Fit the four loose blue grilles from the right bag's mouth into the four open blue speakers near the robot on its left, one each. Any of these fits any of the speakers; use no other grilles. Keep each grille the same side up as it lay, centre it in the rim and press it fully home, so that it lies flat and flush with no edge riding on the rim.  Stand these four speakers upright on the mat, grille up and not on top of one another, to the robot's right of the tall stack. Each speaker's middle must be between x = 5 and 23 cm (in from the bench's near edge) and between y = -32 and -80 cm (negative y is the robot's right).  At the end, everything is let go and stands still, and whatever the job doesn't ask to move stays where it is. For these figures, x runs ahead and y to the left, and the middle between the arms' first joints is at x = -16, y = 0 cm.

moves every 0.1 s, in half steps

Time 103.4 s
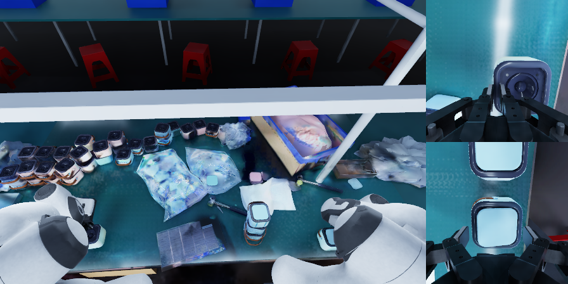C549 R641752330499600500506500400075e584607273 L359747338502600502514501401009e413608268

R496502498 L491484488496498504491
L491486488496498504491
R502504502 L494486490
R504504502 L498490494
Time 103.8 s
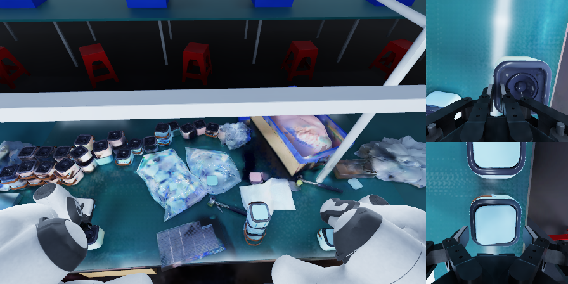C549 R641752329499600500505500400075e583607272 L358746337501600500515500401009e414608267

R504504502 L500494498
R504504502
R504504502 L504504502
R504504502 L504506500
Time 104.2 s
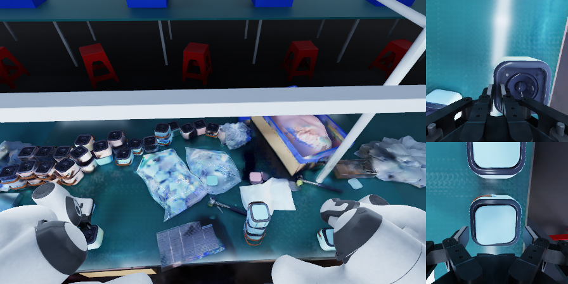C549 R641752329499600500505500400075e583607272 L358745337500600500515500401009e414607266

R504504502 L502506500
R504504502 L502506498
R504504502 L500504498
R504504502 L500504498
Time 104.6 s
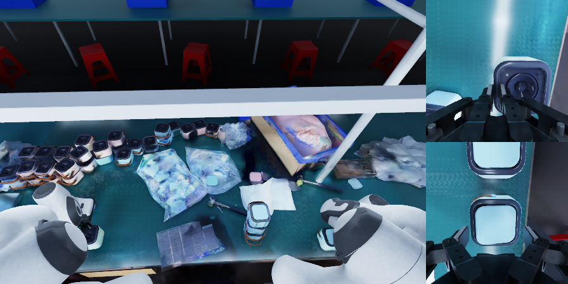C549 R641752329499600500505500400075e583607272 L359745336500600500515500401009e414607266

R504504502
R504504502
R504504502
R504504502
R502504502500500500460 L525502515
R502502502500500500460 L551502528
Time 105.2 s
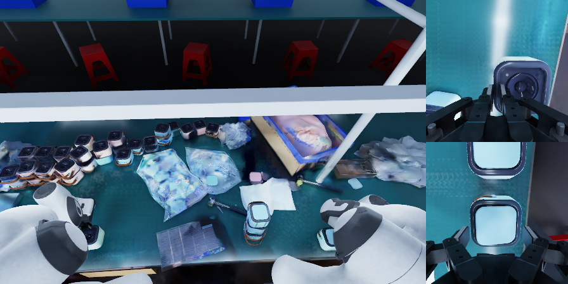C549 R641752329500600500505500400067e583607273 L360745337500600500515500401009e414607266

R502502502500500500460 L557502529
R502500502500500500460 L574500537
R502500502500500500460 L582496540
R500498502500500500466 L590494544
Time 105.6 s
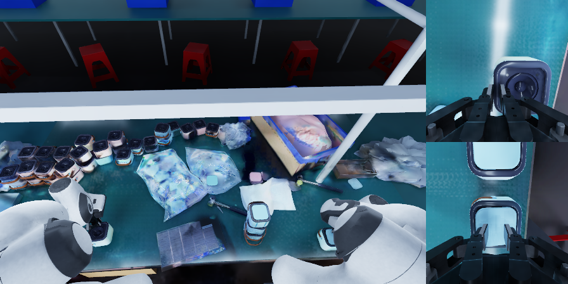C549 R641752329500600500505500400024e584607273 L368746341500600498515498401009e416607267

R500498502500500500476 L572492535
R498498500500500500492 L574492535
L576490535
L586490538
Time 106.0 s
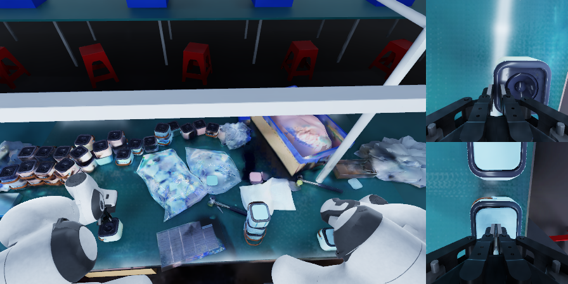C549 R642752330500600500505500400001e584607273 L380746346499600498515498401009e418607268

L573490531
L578492534
L582492536506498496491
L592492540506498496491
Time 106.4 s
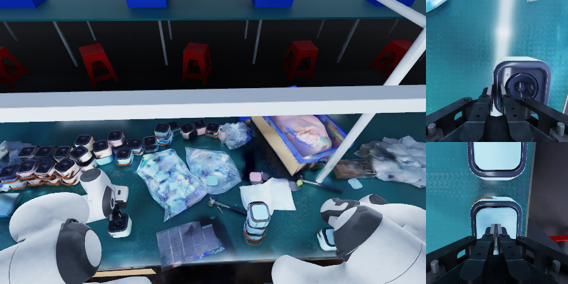C549 R642752330500600500505500400001e584607273 L390746351498600498514498401009e419607269

L578492532504498494491
R498504500 L582498536504498494491
R498508500 L582502538504496494491
R498512500 L584506542504496494491
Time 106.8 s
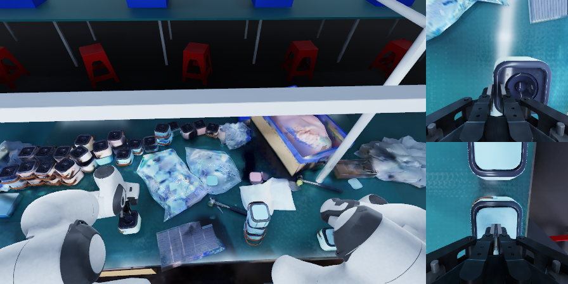C549 R641752330500600500505500400001e584607273 L399746354497600498514499401009e421607269

R498514498 L572508539504496494491
R500516500 L552526532502498494491
R500516500 L531538525502498494491
R500516500 L519546521502496492491
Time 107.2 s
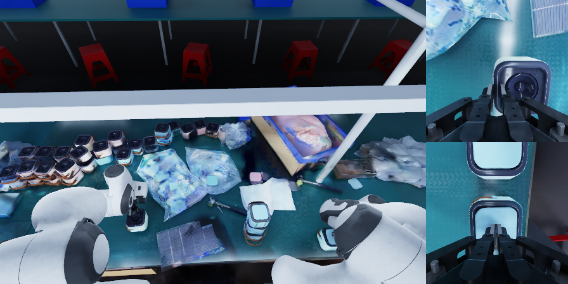C549 R641754330500600499505499400001e584607274 L407747357497600500513500401009e422607271

R500514500 L515546517500496492491
R500512502 L515540517500496494491
R500512502 L513534517
R500510502 L515528519
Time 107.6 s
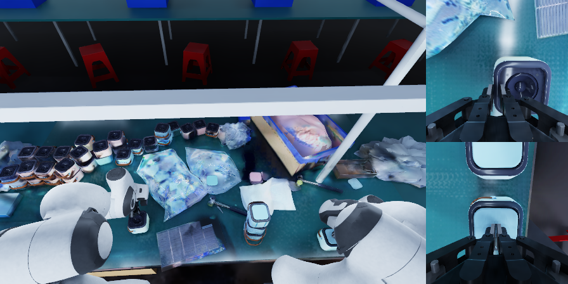C549 R641755329500600499505499400001e585608276 L407754357498600499514499401009e421608278

R500510502 L515520519502498494491
R500514502 L515516517502498494491
R500520502 L513516517
R500522500 L513514517
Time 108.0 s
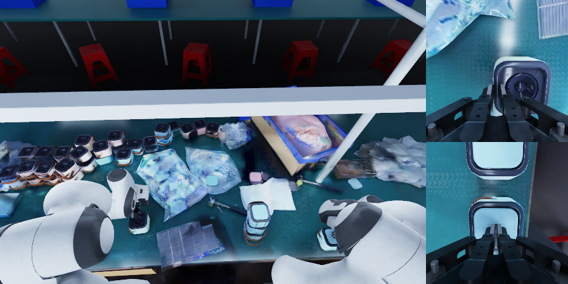C549 R641755330500600499505499400001e585608276 L407755358498600499515499401009e421609280

R500520500 L513512517
R500518502 L513510517
R500516502 L513506517
R498512502 L513506517
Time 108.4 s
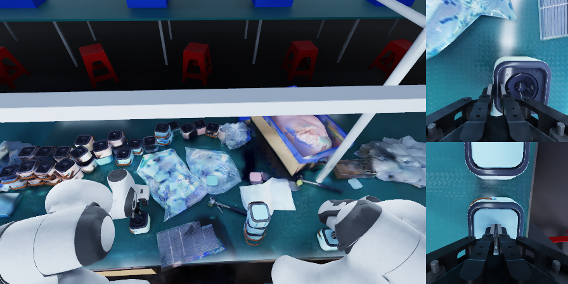C549 R641756329500600499505499400001e586608277 L408756358499600499515500401009e421609281

R498512502 L511506514
R498512502 L504504510
R498512502 L500504504
R498510502 L496500500
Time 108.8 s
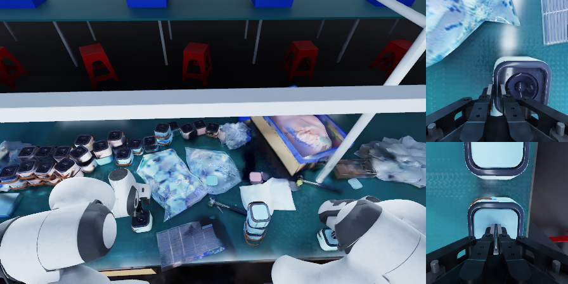C549 R641756329500600499505499400001e586608277 L409757360500600500515500401009e421610283

R498510502 L496498498
R498510502 L496498498
R498510502
R498510502
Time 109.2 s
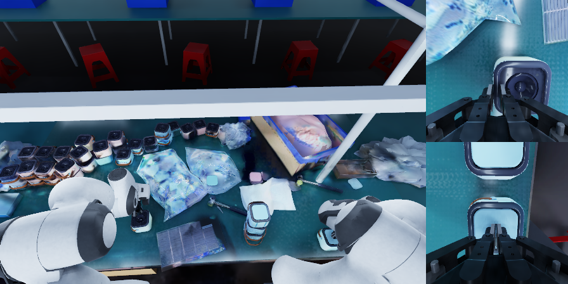C549 R641756329500600499505499400001e586608277 L409757360500600500515500401009e421610283

R498510502
R498510502
R498510502
R498510502
R498480504502500502529 L500498498500500500521
R496452504502500502529 L500496498500500500521
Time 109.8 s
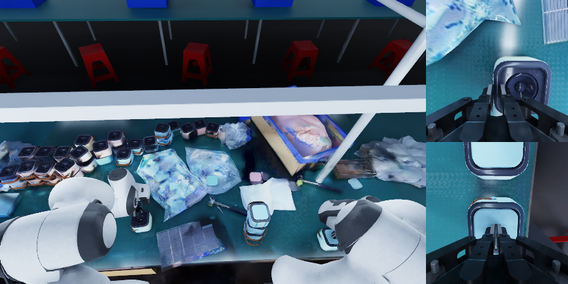C549 R641756330500600499505499400008e586608277 L409757360500600500515500401015e421610283

R496446504502500502529 L500496498500500500521
R477432521502500502515 L500492498500500500510
R458424538 L500490496
R444420549 L500488496
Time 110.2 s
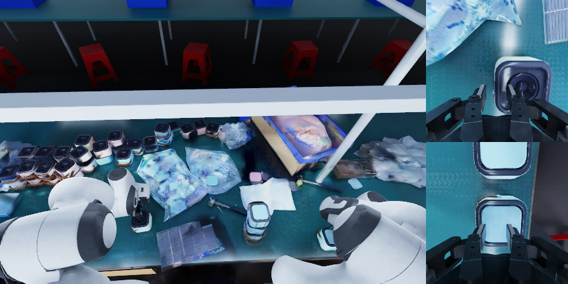C549 R640751333500600499505499400030e583607274 L409757360500600500515500401030e421609283

R431432557502494500500 L498470496
R425444562502488500500 L494450496
R423456562502484500500 L490434494
R425464562500484502500 L464436500
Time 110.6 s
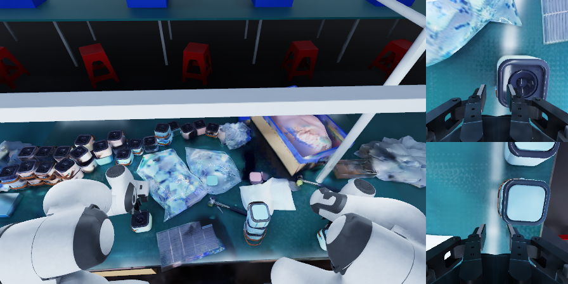C549 R630746343501600500512500401030e579607271 L408751361501600501515501401030e421609279

R425466562500484502500 L436444503
R427468563500484504500 L414456506
R446472545500490504500 L426474501
R448474544500490504500 L422488502496504502500
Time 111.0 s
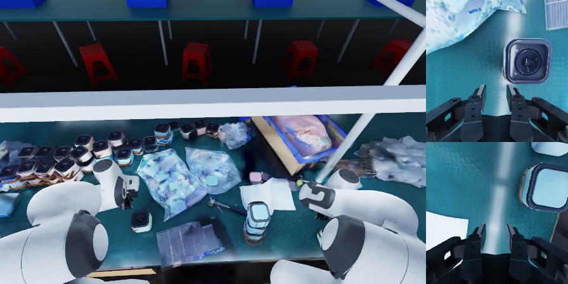C549 R621744352501600500520500402030e578607272 L399745363501600502516502401030e420608275

R448476546498490504500 L418498506494508502500
R440478555498488504500 L408502510494508502500
R448480548498490504500 L420508510494506502500
R446484553496490504500 L414512512494506502500
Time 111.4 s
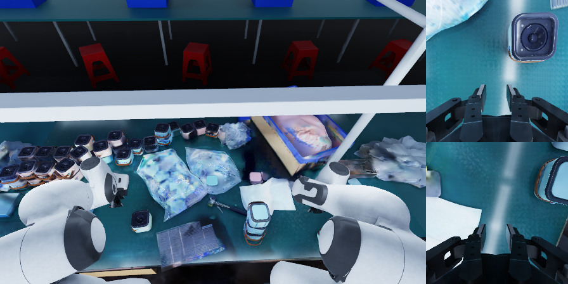C549 R613742360502600501528501404030e577607274 L387742365501600503512503401030e418608276

R444486555496490504500 L413514514492506502500
R439486561496488504500 L407514516492506500500
R448488552496490504500 L421514514492504500500
R446488553496490504500 L419514516494504500500
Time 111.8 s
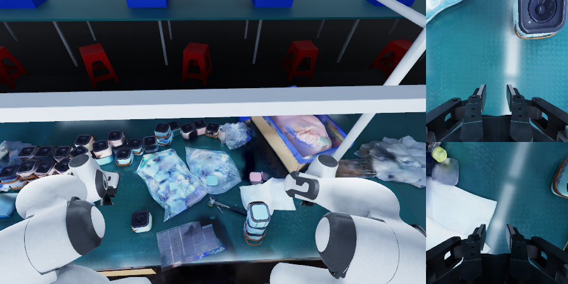C549 R605741368502600501535501406030e577607278 L375742368500600503509503400030e415610281

R446486555496490504500 L415514518494506500500
R441484561496488504500 L407512518494506498500
R450484550496490504500 L423512514494504498500
R446484555496490504500 L419512514494504498500
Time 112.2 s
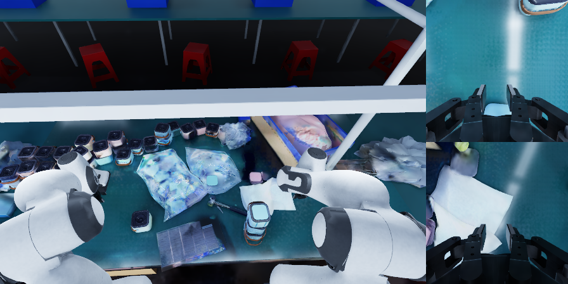C549 R598740376502600501542500409030e577608282 L363742370499600503506503400030e413611287

R445484557496490504500 L417514516494506498500
R439482563496488504500 L407514518494506498500
R448484550496490504500 L423514516494504498500
R452484548496492504500 L417516516494504498500
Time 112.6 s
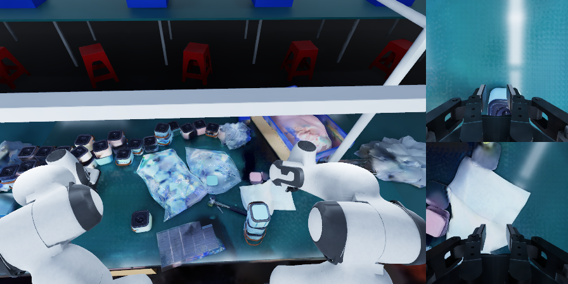C549 R590739384502600502548501412030e577609287 L351742373499600503502503400030e409614292

R456484544496492504500 L417516516494506498500
R460484542496492504500 L417514516494506498500
R464482538496494504500 L421514514494504498500
R475484525496496504500 L430516511494502498500
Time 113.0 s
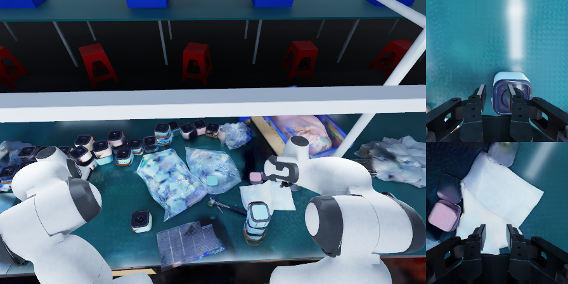C549 R585739389501600501552501414030e576610291 L342742375499600502500502400030e406617297

R485484513 L442516511494502496500
R492484504 L454516508494502496500
R496484500 L462514506496502496500
R496482498 L468514503
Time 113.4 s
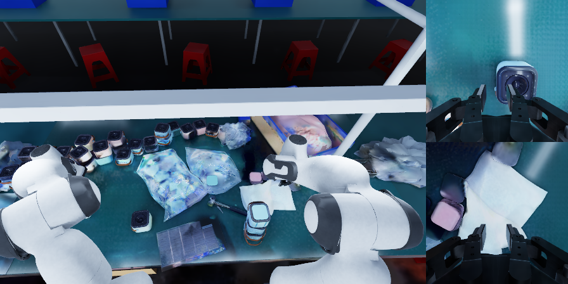C549 R584739391501600501553500415030e576610293 L334742378499600502498502400030e403620300

R496482498 L472514499
R496484500 L474514497
R498486500 L474514497
R500490498 L474514497496502496500
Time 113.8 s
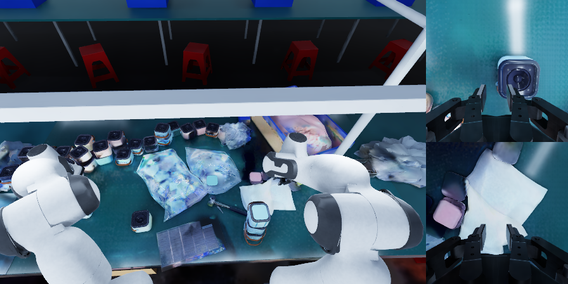C549 R583738392500600500552500414030e576610293 L331742378499600502497502400030e402621302

R504494496 L480514497
R504496494 L486514497
R504496494 L492514496
R502496494 L494514494
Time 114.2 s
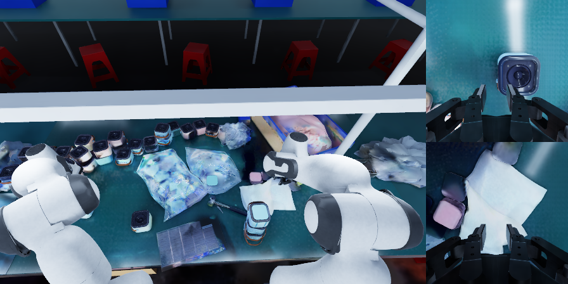C549 R583738392499600499552500414030e576610293 L329742379499600501496501400030e401621302

R500496494 L496512496
R500496494 L496510498
R500496494 L500504500
R500498494
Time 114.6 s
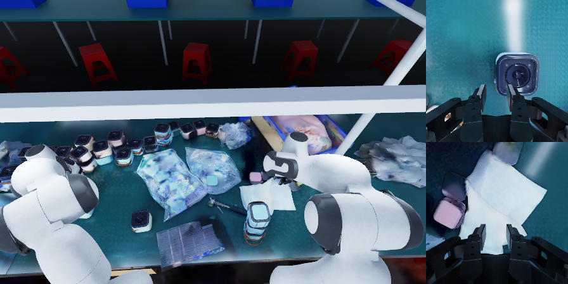C549 R583737392499600500552500415030e576610293 L328744378500600500497500400030e400623303

R500500494
R500500494 L502496500
R500502496
hold
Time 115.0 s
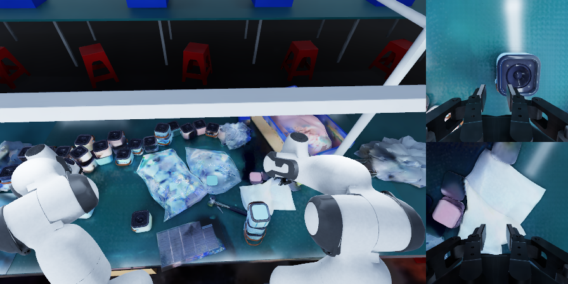C549 R583737391499600499552500415030e576610292 L329744378500600500496500400030e400623304

hold
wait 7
R486500509500498498500e498502506
R449498526500488498500e493506518
R392498549500474498500e484512537
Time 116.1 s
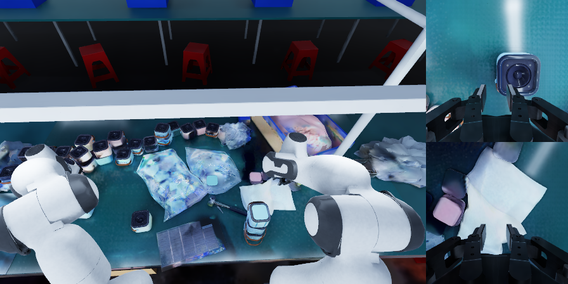C549 R582737391499600499553500415030e576610292 L328744378500600500497500400030e400623303

R319496572500458498500e469522562
R248502586498444496500e452532586
R299512569496456496500e462532584
R262522559494450494500e446544599
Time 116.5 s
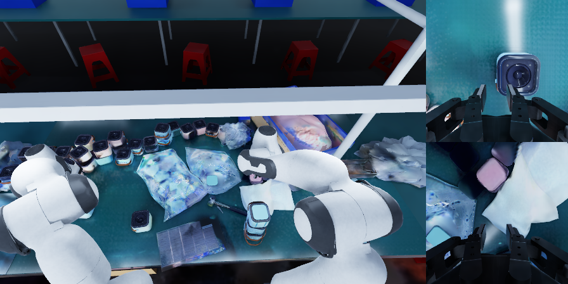C549 R546733399498600502574503432030e569612297 L329744378500600500497500400030e400622303

R224530541494442492500e425556606
R293530534494456490500e438550589
R234532506496446490500e412560588
R192534470497440488500e390570579
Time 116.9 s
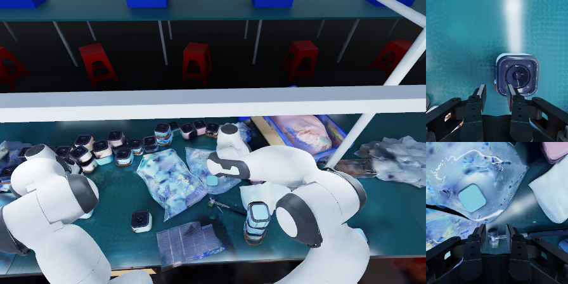C549 R507734398497600500590503456030e560617305 L329744378501600500497500400030e400622303

R267530477499454488500e409560564
R227532439500450490500e388570553
R217536401502446490500e374578540
R295532431502460490500e401566533
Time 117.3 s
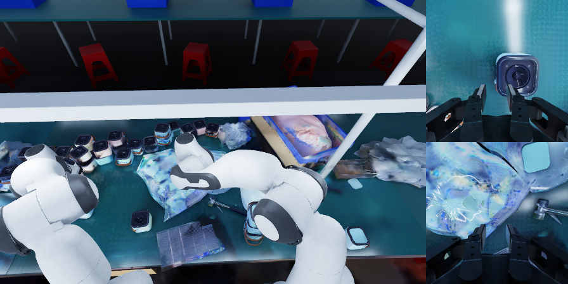C549 R464735382497600499599503484030e546623309 L329744378501600500497500400030e400622303

R279536400504460490500e389574521
R288538382504460492500e388578509
R294538367506460492500e388580499
R322538372506466492500e396576493
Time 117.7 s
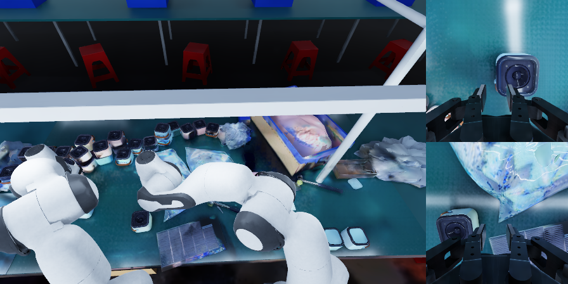C549 R431737359496600497600504508030e532630308 L329744378501600500497500400030e400622303

R376536414506478492500e420564496
R435532473506490492500e448550504
R477526519508500492500
R500522544508504492500
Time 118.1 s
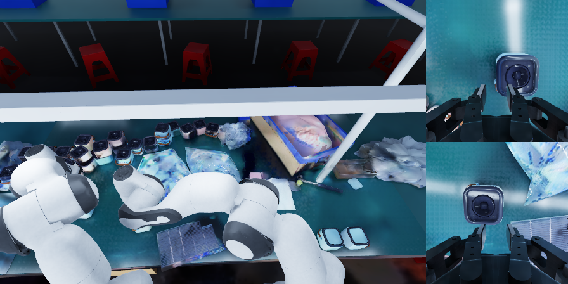C549 R419739347496600496599504517030e525634305 L329744378501600500497500400030e400622303

R506520544508504492500
R504520534508504492500
R501522526508502492500
R495520520506502494500
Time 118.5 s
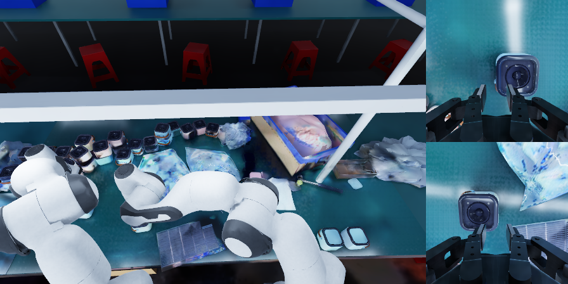C549 R421739350498600498599502516030e525635306 L329744378501600500497500400030e400622303

R493516514504502496500
R492508506
R494500500
R498494496
